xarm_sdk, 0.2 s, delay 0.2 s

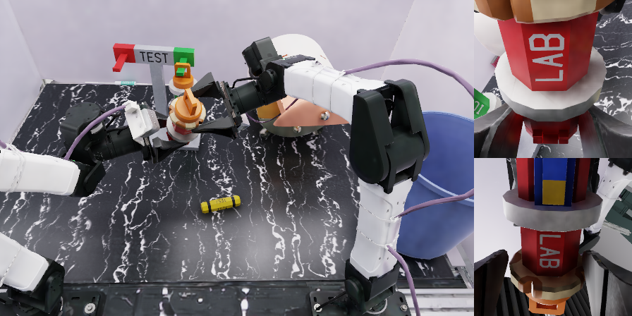R 295 40 260, -22 91 -35, -80 -37 -48, 66. L 308 76 195, 39 -92 4, -81 -37 -45, 46. Camera -254 -10 708, 69 -6 -72, -2 -100 6
right.set_servo_cartesian([295.1, 40.4, 259.7, -126.1, 53.9, -16.9])
right.set_gripper_position(638)
left.set_servo_cartesian([308.4, 75.9, 195.4, -85.3, -63.0, -161.1])
left.set_gripper_position(448)

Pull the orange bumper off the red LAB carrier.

right.set_servo_cartesian([288.2, -10.9, 270.1, -133.1, 36.7, -22.9])
left.set_servo_cartesian([310.1, 95.8, 133.2, -116.5, -67.1, -131.6])
left.set_gripper_position(0)
